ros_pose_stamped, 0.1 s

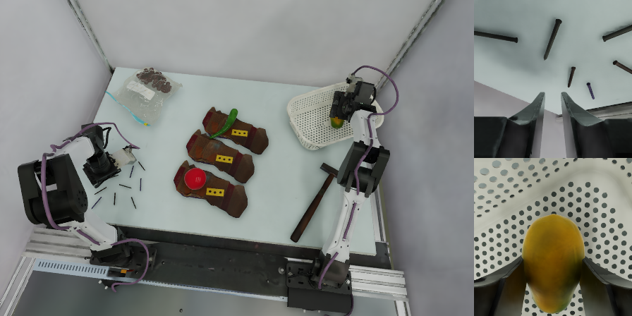R 635 -403 40, 70 2 -71, -2 -100 -5, 54. L 232 468 38, -1 19 -98, -72 -69 -12, 19. Camera -91 -43 955, 46 3 -89, 10 -99 2
right_pose: {position: {x: 0.6353, y: -0.4034, z: 0.0399}, orientation: {x: -0.925, y: 0.020, z: -0.378, w: 0.019}}
right_gripper: {position: 0.0540}
left_pose: {position: {x: 0.2321, y: 0.4684, z: 0.0384}, orientation: {x: -0.917, y: 0.387, z: 0.043, w: 0.083}}
left_gripper: {position: 0.0192}

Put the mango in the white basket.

right_pose: {position: {x: 0.6409, y: -0.4217, z: 0.0417}, orientation: {x: -0.920, y: 0.033, z: -0.390, w: -0.005}}
right_gripper: {position: 0.0198}
left_pose: {position: {x: 0.2227, y: 0.4673, z: 0.0360}, orientation: {x: -0.916, y: 0.389, z: 0.062, w: 0.071}}
left_gripper: {position: 0.0183}
